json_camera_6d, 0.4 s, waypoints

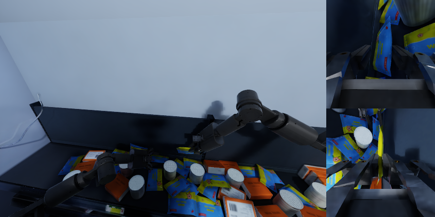R 151 212 586, -32 58 75, 11 -76 64, 7. L -45 326 719, 61 33 72, -3 92 -39, 46. Base. Camera 653, 1 -90 -44
{"right": {"position": [0.151, 0.212, 0.586], "rotation": [-0.939, -0.292, -0.179, 0.114, -0.760, 0.640], "gripper": 0.007}, "left": {"position": [-0.045, 0.326, 0.719], "rotation": [0.795, -0.213, -0.569, -0.032, 0.920, -0.390], "gripper": 0.046}, "base": [0.000, 0.000, 0.000]}

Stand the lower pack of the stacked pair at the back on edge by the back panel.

{"right": {"position": [0.151, 0.212, 0.586], "rotation": [-0.939, -0.292, -0.180, 0.114, -0.759, 0.641], "gripper": 0.002}, "left": {"position": [-0.043, 0.324, 0.717], "rotation": [0.747, -0.123, -0.654, -0.098, 0.952, -0.291], "gripper": 0.044}, "base": [0.000, 0.000, -0.001]}
